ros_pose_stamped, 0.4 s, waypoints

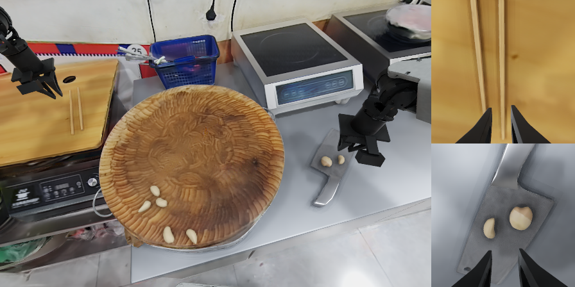R 527 -323 86, 0 0 -100, 19 98 0, 25. L 641 544 175, -1 0 -100, -50 87 0, 17. Camera 198 -15 555, 57 9 -81, 7 -100 -6
right_pose: {position: {x: 0.5268, y: -0.3227, z: 0.0861}, orientation: {x: -0.094, y: -0.996, z: -0.002, w: 0.001}}
right_gripper: {position: 0.0249}
left_pose: {position: {x: 0.6405, y: 0.5442, z: 0.1755}, orientation: {x: 0.258, y: -0.966, z: -0.001, w: 0.002}}
left_gripper: {position: 0.0173}

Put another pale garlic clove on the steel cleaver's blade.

right_pose: {position: {x: 0.4967, y: -0.2840, z: 0.1264}, orientation: {x: -0.101, y: -0.995, z: 0.001, w: 0.000}}
right_gripper: {position: 0.0261}
left_pose: {position: {x: 0.6404, y: 0.5444, z: 0.1757}, orientation: {x: 0.258, y: -0.966, z: -0.001, w: 0.002}}
left_gripper: {position: 0.0184}
